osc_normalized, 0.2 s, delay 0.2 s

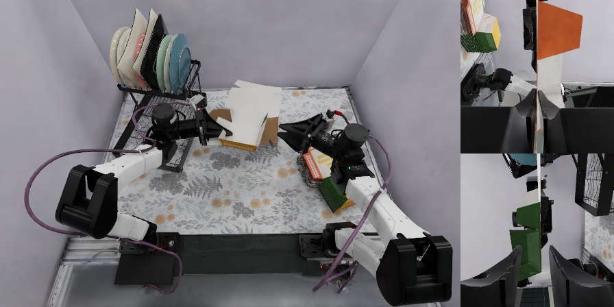R 280 -129 293, 63 78 -3, -7 2 -100, 30. L 273 34 286, 19 -98 -1, 2 0 100, 2. Camera -140 6 849, 52 3 -86, 2 -100 -2

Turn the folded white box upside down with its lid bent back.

[0.044, -0.006, -0.016, -0.005, 0.003, -0.033, 0.11, 0.000, 0.000, 0.000, 0.000, 0.000, 0.000, 1.00]
